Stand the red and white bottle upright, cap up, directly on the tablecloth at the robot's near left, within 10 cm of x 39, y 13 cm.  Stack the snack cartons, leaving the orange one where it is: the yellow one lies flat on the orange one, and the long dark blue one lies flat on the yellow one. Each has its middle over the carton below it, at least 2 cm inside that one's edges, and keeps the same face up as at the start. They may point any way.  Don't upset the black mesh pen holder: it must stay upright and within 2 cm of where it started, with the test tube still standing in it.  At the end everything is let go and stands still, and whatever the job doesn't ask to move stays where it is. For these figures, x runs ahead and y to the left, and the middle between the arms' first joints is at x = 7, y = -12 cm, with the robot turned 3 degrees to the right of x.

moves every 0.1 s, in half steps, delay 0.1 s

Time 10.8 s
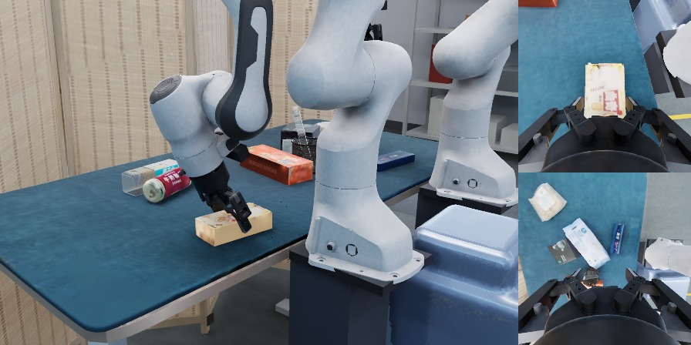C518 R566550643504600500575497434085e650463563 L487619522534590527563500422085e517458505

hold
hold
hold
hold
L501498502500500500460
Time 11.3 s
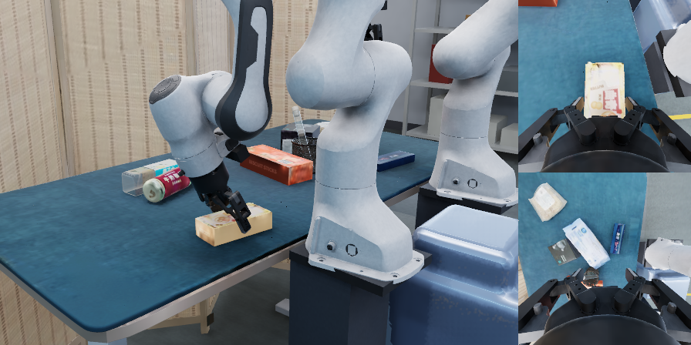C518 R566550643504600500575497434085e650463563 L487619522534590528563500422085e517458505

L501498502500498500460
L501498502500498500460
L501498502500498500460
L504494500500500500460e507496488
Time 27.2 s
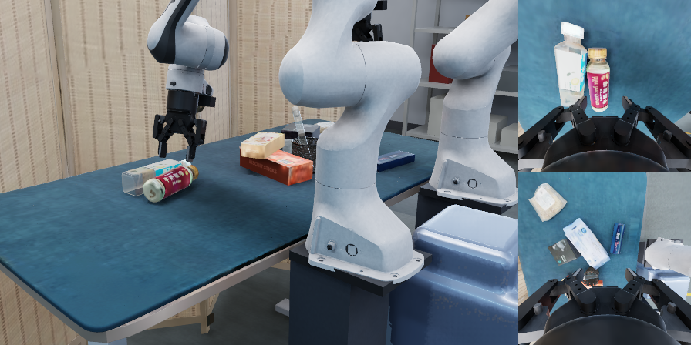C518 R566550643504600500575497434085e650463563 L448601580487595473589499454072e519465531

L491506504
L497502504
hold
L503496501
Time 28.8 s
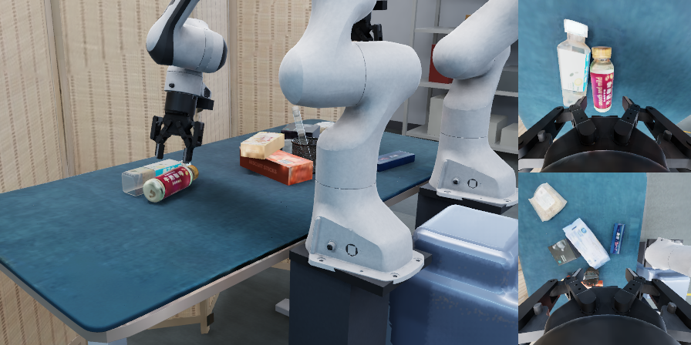C518 R566550643504600500575497434085e650463563 L447602580485595473589500454072e519466533

hold
hold
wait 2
L498514496
L497530493
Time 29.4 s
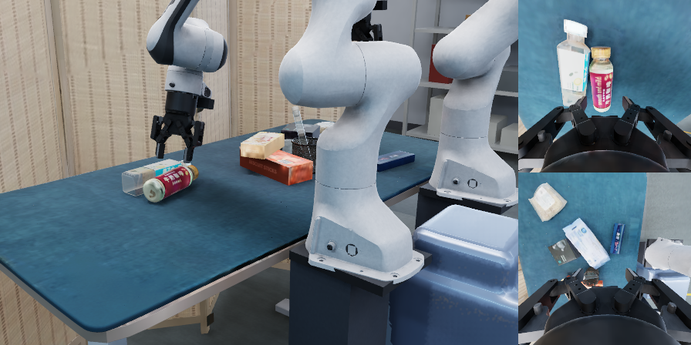C518 R566550643504600500575497434085e650463563 L447602580485595473589500454072e519466533

L492546488
L488560484
L488552488
L486554489
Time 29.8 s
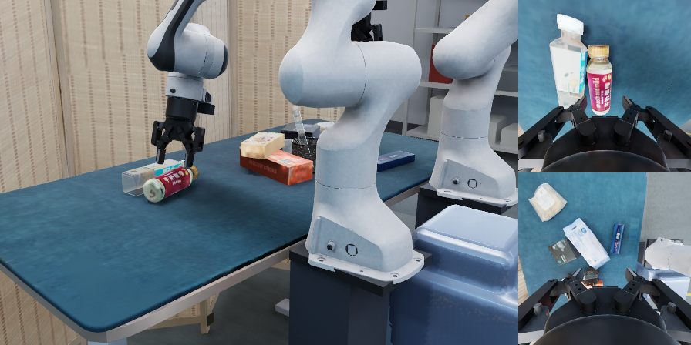C518 R566550643504600500575497434085e650463563 L447607578485595473588501453072e518467534

L485548492
L485546492
L486538494
L487534495
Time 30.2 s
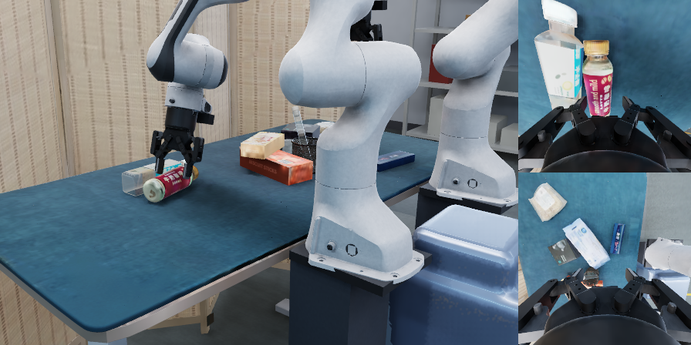C518 R566550643504600500575497434085e650463563 L446612577484595473588501453072e517469537

L488532497
L490534494
L491538491
L493536490497498495500
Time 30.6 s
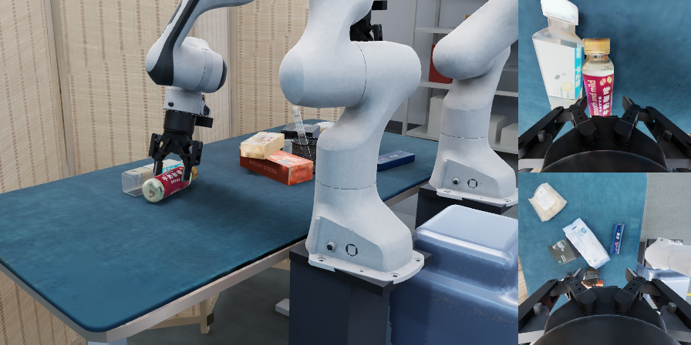C518 R566550643504600500575497434085e650463563 L445613577483595474588503453072e516470538

L495538489497498495500
L497538490497498495500
L498536492497498495500
L499532494497498495500
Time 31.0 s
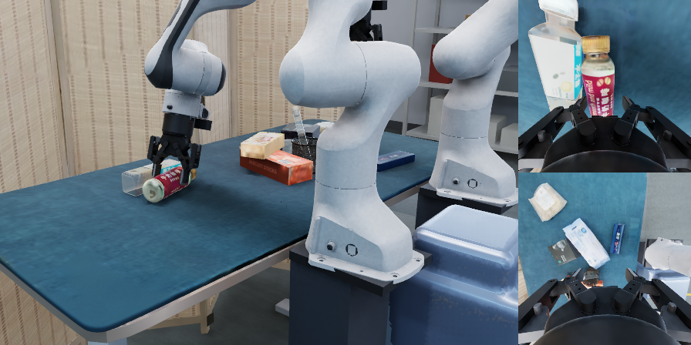C518 R566550643504600500575497434085e650463563 L444614576483595474588503453072e516471539

L501530493497498493500
L502528495497498495500
L500526496497498495500
L499522498497500495500
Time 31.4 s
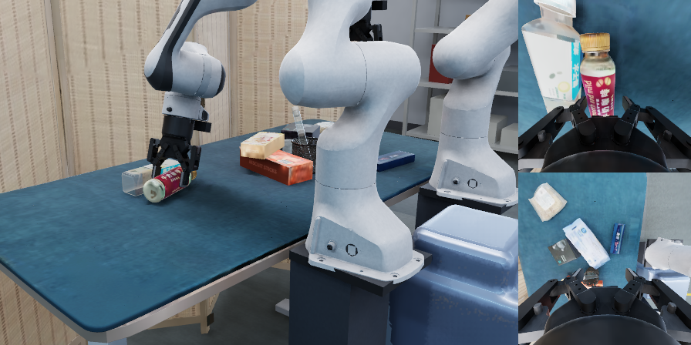C518 R566550643504600500575497434085e650463563 L445616575484595473589502454072e515472540

L497512504
L493502508
L493500508
L495500507
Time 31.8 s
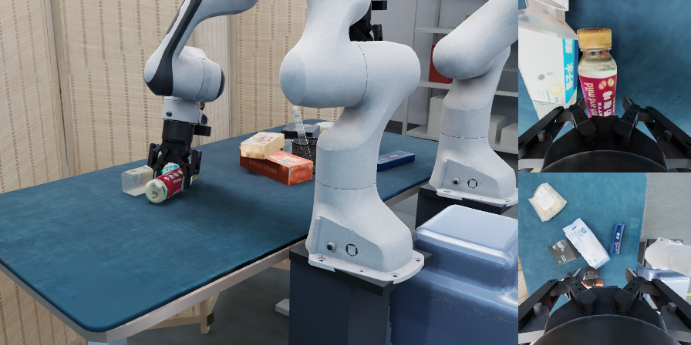C518 R566550643504600500575497434085e650463563 L445618575486595473589500455072e514473541

L495500507
L495500507499502498460
L495500507499502498460
L495500507497502499460
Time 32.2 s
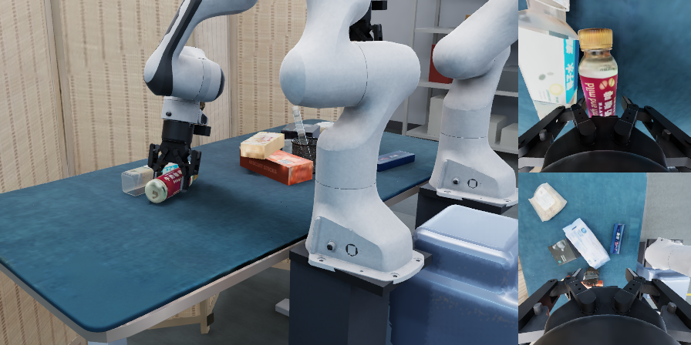C518 R566550643504600500575497434085e650463563 L445618575486595473589500455059e514473541

L497500504497502499460
L499500503498502501460
L499500503498502501460
L501500502498500501460
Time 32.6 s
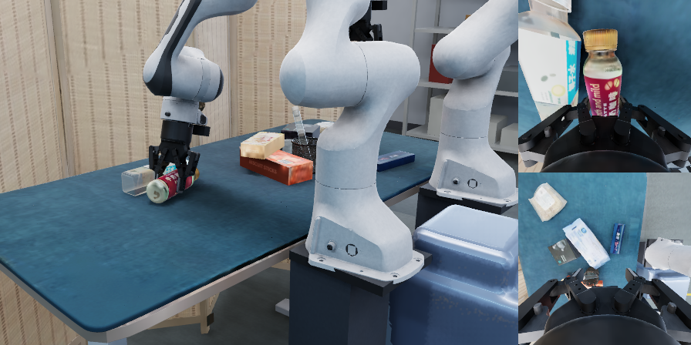C518 R566550643504600500575497434085e650463563 L444618575486595473589500454053e514473541

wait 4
L501492502
L499484503
L499464503
L499444503
L499416503
L501388502
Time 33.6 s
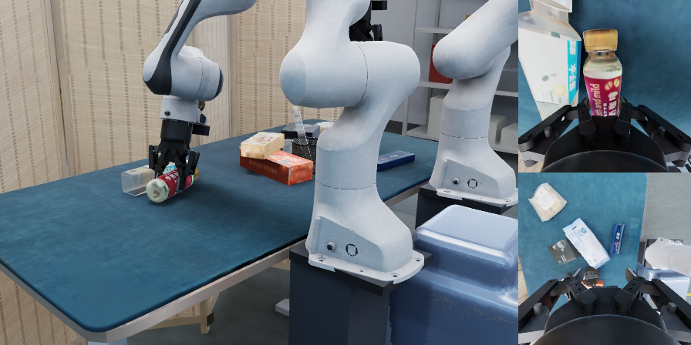C518 R566550643504600500575497434085e650463563 L444617576487595472589499455053e515472540

L502378499501502502490
L502376495
L502396490
L502416486
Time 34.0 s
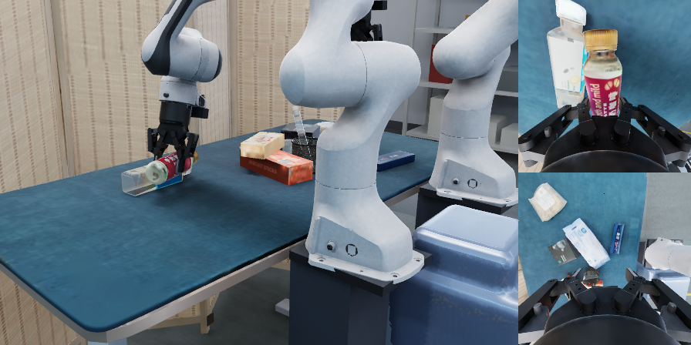C518 R566550643504600500575497434085e650463563 L444604578487595472589499455053e517468535

L504442485
L504458485
L504468485
L504470485
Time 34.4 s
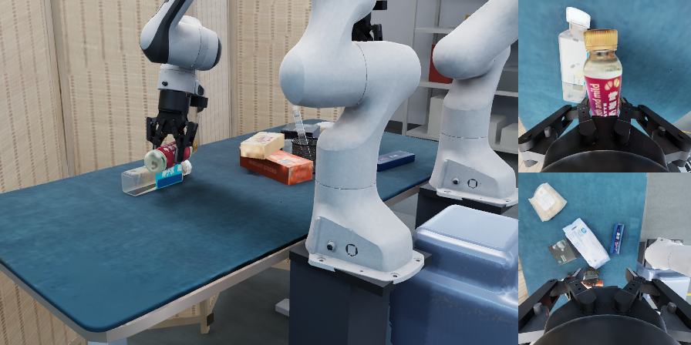C518 R566550643504600500575497434085e650463563 L444600578487595473589499455053e518466531

L504470485
L504470485
L506472488
L506478490
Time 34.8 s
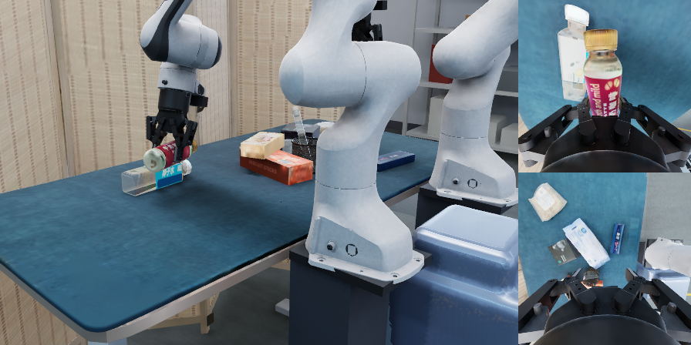C518 R566550643504600500575497434085e650463563 L444598576486595472588499453053e519465530

L506486495
L504496498
hold
L499506503
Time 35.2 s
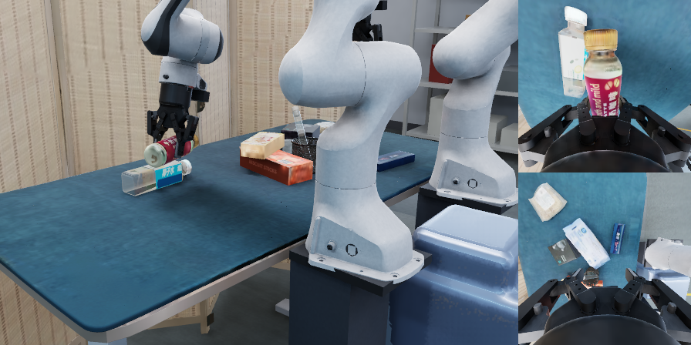C518 R566550643504600500575497434085e650463563 L445596575486595473588500453053e520463527

L497506504
L495504504
L495504503
L495504503
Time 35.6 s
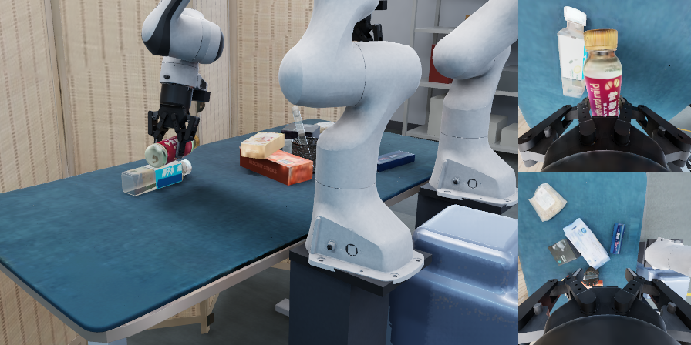C518 R566550643504600500575497434085e650463563 L445596575486595473589500454053e520463527

L495504503
L495504503
L495504503
L495502504
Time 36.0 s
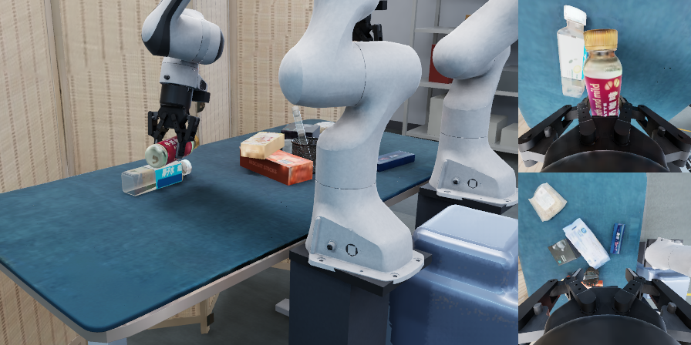C518 R566550643504600500575497434085e650463563 L445597575486595472589499454053e520463527

L495502504
L495500504
L497500504
hold
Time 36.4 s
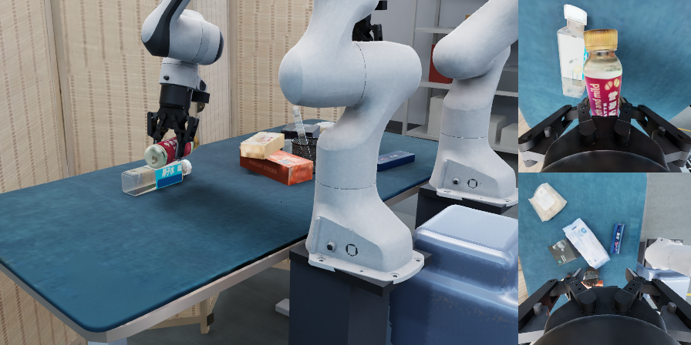C518 R566550643504600500575497434085e650463563 L444597575486595472589500454053e520464528

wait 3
L504500498505502496490
L507502497508502494490
L518502487519504489490
L528504480527504483490
L543502468538506473490
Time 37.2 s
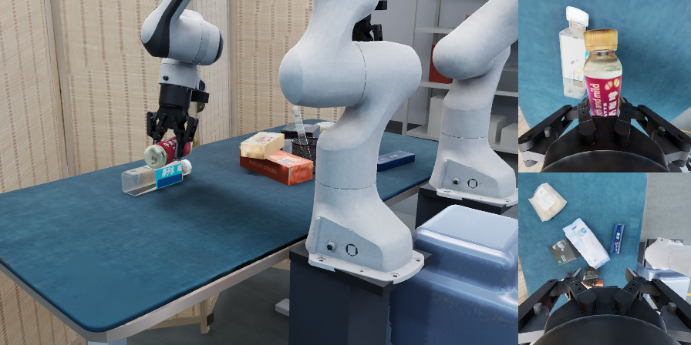C518 R566550643504600500575497434085e650463563 L445598576487596476589500454052e520463526

L553498459545508469490
L561492457551510469490
L563488456554510469490
L566486457554512469490
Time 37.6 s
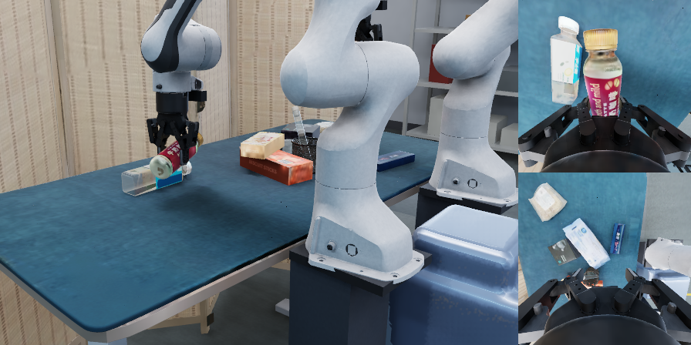C518 R566550643504600500575497434085e650463563 L451600570505600499587495451052e520461519

L565486460555512471490
L564488462556510473490
L562488463554510474490
L564488462553510472490
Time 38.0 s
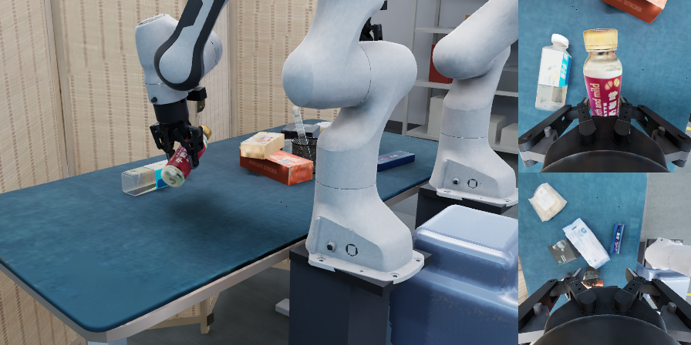C518 R566550643504600500575497434085e650463563 L458600565518596519585495448052e520459513

L565484464555510471490
L561482466555510471490
L560482467558508472490
L557482470558508472490
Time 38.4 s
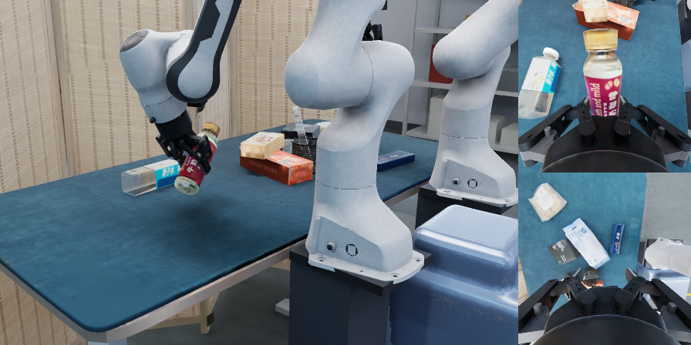C518 R566550643504600500575497434085e650463563 L466600559534586539582494443052e519458509

L555484471558506472490
L552490470556506473490
L551494471556506473490
L547496473556504473490
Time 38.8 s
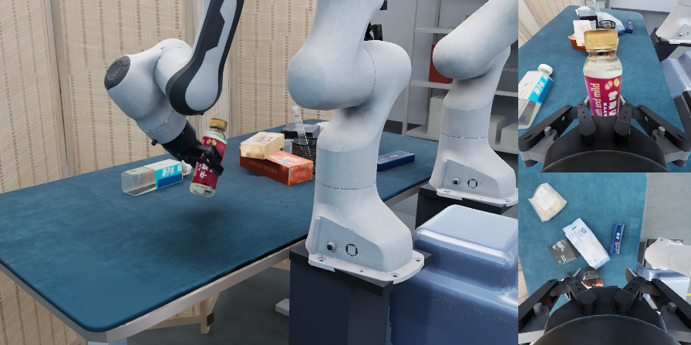C518 R566550643504600500575497434085e650463563 L474599553547568556579495439052e514460509

L542498473556504473490
L533504477552502475490
L526514481550502478490
L514524489541500485490
